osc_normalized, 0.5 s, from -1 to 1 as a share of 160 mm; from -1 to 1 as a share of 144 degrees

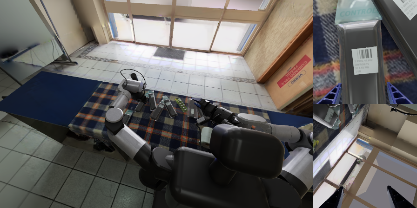R 416 80 214, 57 75 -34, -11 48 87, 55. L 474 460 22, 34 -6 -94, -17 -98 0, 57. Camera -103 195 800, 60 15 -79, 24 -97 0

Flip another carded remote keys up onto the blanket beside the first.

[0.000, 0.000, 0.000, 0.000, 0.000, 0.000, -0.08, -0.001, -0.010, 0.065, 0.000, 0.000, -0.001, 1.00]
